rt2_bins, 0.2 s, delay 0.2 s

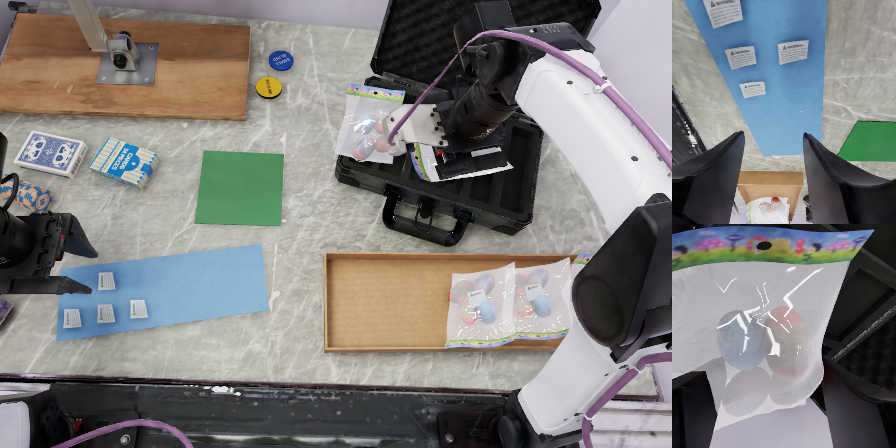R 409 -251 131, 18 4 -98, 95 25 19, 69. L 203 284 103, -1 -7 -100, 100 2 -1, 46. Camera 13 4 707, 41 -9 -91, 0 -100 9

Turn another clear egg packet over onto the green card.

0 128 128 128 128 129 128 73 128 128 128 128 128 128 118
